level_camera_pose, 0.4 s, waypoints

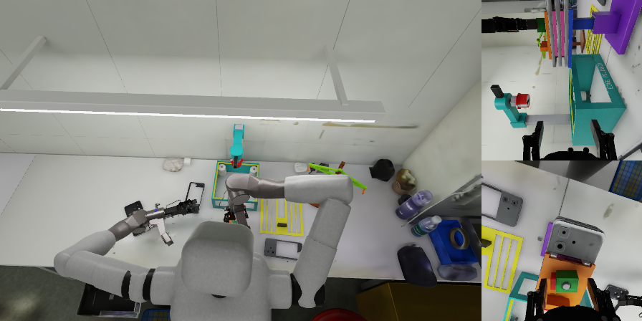R -6 1043 417, -1 100 -1, -97 -1 -24, 61. L -193 1104 512, 96 -1 29, 0 100 0, 70. Camera 1235, 1 82 57, 100 -1 0
R498761354499600499403499476061 L452776378596499529500600500070

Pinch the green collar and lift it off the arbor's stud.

R499764354500600499403500475060 L452776378596500529500600500070
